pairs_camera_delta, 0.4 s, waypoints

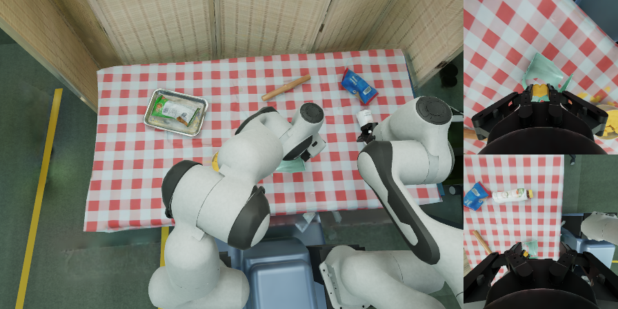R 398 2 909, -1 27 96, 6 96 -27, 85. L 229 -18 1148, 2 30 95, -75 64 -19, 31. Camera 1175, 0 -29 -96

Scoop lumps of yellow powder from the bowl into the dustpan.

L: position x=+9 y=-8 z=+1 rotation rx=+0.8 ry=-1.3 rz=-0.7 grip=+1
